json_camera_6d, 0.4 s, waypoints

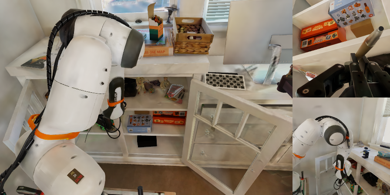R -151 79 1083, 40 17 90, -84 -34 43, 10. Camera 853, -7 -76 -64
{"arm": {"position": [-0.151, 0.079, 1.083], "rotation": [-0.377, 0.926, -0.010, -0.836, -0.335, 0.434], "gripper": 0.010}}

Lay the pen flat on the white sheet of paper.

{"arm": {"position": [-0.212, -0.032, 0.960], "rotation": [-0.343, 0.939, -0.004, -0.840, -0.305, 0.449], "gripper": 0.000}}
